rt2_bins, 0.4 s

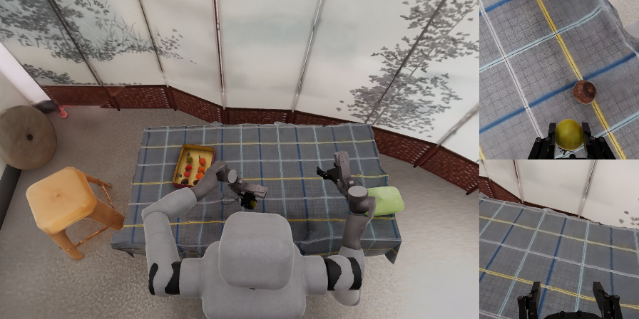R 471 -354 259, 80 17 -57, 23 -97 4, 70. L 377 -33 75, -22 -45 -87, -90 44 1, 33. Camera -103 32 1397, 48 -1 -88, -2 -100 -1

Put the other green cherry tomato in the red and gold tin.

0 128 128 128 128 128 128 0 130 128 131 128 126 128 160
